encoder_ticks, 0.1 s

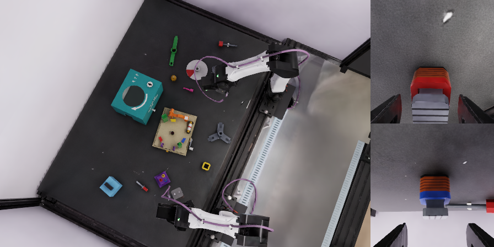R joints 25 97 54 -67 38 -60, 229 -312 67, 2 -67 -74, 100 3 0, 44. L joints 17 69 36 -58 0 56, 156 352 44, 0 0 -100, -63 -78 0, 44. Camera 192 275 1369, 9 -20 -98, -90 -43 0
2337,3153,2668,1286,2481,1371,44,2247,2828,2462,1391,2043,2687,44

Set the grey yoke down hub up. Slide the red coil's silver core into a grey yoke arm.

2406,3145,2718,1199,2400,1460,45,2247,2828,2462,1391,2043,2687,44
